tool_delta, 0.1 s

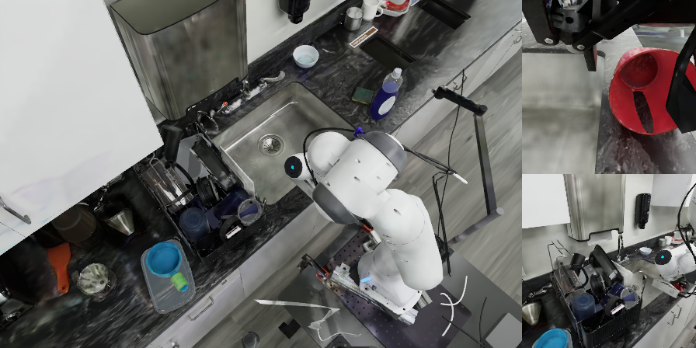R 273 1296 722, 50 74 44, 67 -1 -74, 88. Camera 1354, 0 89 46, 100 0 0

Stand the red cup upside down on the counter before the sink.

R515503477500477501500
